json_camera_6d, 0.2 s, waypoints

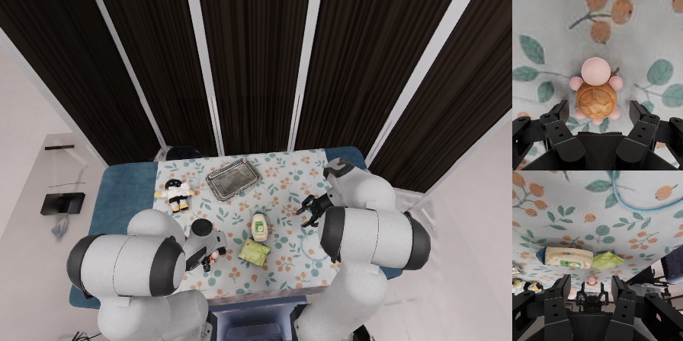R 193 201 1140, -72 55 43, 29 79 -54, 48. L -222 379 1168, -13 58 80, 30 79 -53, 72. Camera 1201, -1 -56 -83
{"right": {"position": [0.193, 0.201, 1.140], "rotation": [0.634, 0.264, 0.727, 0.288, 0.792, -0.538], "gripper": 0.048}, "left": {"position": [-0.222, 0.379, 1.168], "rotation": [0.945, -0.173, 0.279, 0.301, 0.795, -0.527], "gripper": 0.072}}

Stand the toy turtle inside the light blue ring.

{"right": {"position": [0.193, 0.201, 1.140], "rotation": [0.629, 0.270, 0.729, 0.288, 0.790, -0.541], "gripper": 0.048}, "left": {"position": [-0.214, 0.376, 1.174], "rotation": [0.939, -0.193, 0.286, 0.323, 0.784, -0.530], "gripper": 0.072}}
